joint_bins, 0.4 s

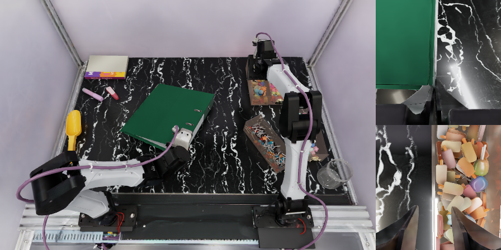R joints 5 130 108 -25 4 4, 578 -258 98, 69 1 -73, 1 -100 0, 31. L joints -65 79 32 2 -31 -27, 210 49 70, 74 -32 -59, -40 -92 0, 2. Camera -176 9 949, 51 2 -86, 1 -100 -2

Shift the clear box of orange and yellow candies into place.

127 82 62 151 116 114 93 148 85 104 119 156 157 0
